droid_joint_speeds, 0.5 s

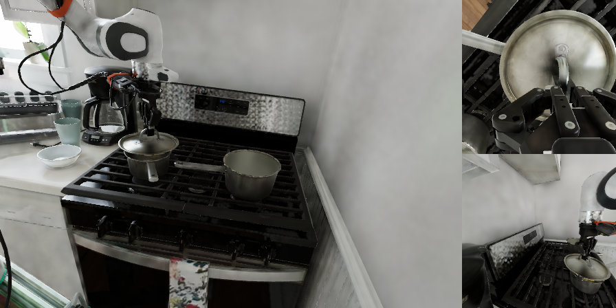R joints -52 -7 44 -133 6 128 15, 492 -68 185, -1 2 -100, 45 90 1, 13. Camera -107 -603 480, 85 34 -41, 41 -91 10

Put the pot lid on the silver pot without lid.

[-0.01, 0.06, 0.02, -0.03, -0.05, 0.08, 0.04, 1.00]
